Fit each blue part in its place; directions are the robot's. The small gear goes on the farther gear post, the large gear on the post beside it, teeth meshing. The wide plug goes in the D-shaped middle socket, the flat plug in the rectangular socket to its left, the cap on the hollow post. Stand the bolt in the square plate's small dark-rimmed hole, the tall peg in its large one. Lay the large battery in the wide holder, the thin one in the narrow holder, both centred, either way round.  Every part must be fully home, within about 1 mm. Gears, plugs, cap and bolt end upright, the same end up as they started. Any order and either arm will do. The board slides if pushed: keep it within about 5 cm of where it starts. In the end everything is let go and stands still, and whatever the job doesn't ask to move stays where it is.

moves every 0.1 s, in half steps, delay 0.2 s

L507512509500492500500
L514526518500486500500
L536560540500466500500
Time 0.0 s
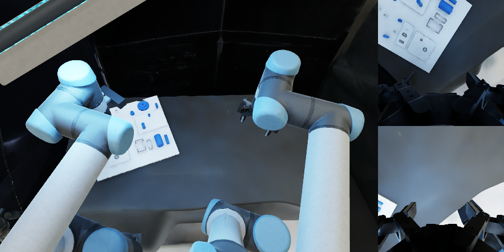C558 R556674360499600501579501439085 L430674350498600500580502440085

L554594560500448500500
L574624581500430498481
L584646594500416498481
L593660603500410498463
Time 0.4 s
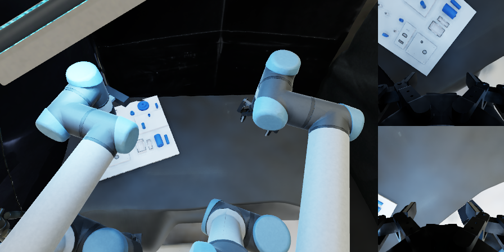C558 R556674360499600501579501439085 L433679355498600500587502450085

L597668607500406498463
L597672607500404498467
L599674607500402498476
L597672605500406498486
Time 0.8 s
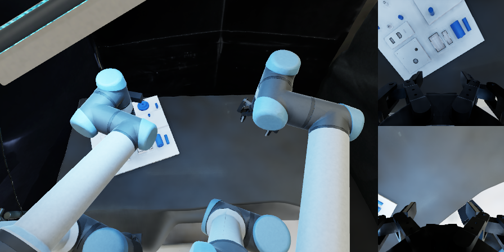C558 R556674360499600501579501439085 L444697367499600500599501484061

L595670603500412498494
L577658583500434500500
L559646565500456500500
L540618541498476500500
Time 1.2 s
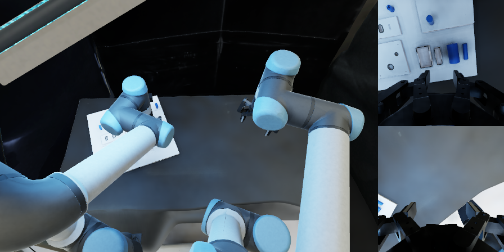C558 R556674360499600501579501439085 L455717381500600500597500523042

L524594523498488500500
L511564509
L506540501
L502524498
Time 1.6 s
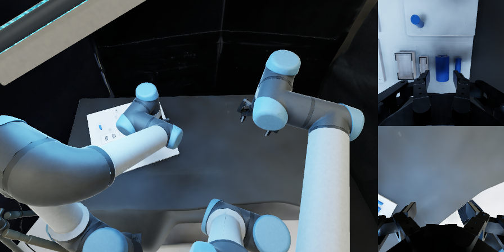C558 R556674360499600501579501439085 L461731387500600501593500537042

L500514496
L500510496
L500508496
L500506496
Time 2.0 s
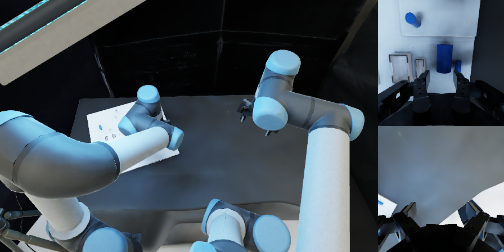C558 R556674360499600501579501439085 L462734388500600500593499537042

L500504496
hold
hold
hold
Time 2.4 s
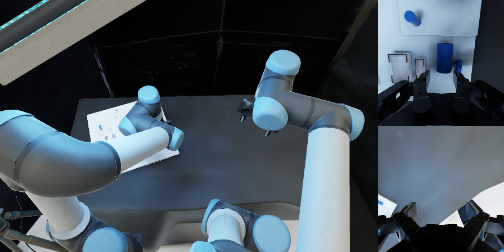C558 R556674360499600501579501439085 L462735388500600500593500537042

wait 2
L496498516502504500500
L495498532502506500500
L491498543502508500500
L490498551500508500500
L491498541
L493498529
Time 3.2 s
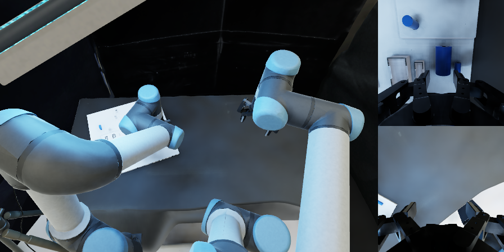C558 R556674360499600501579501439085 L462735390500600500594500535042

L494500517
L495500511
L495500506
hold
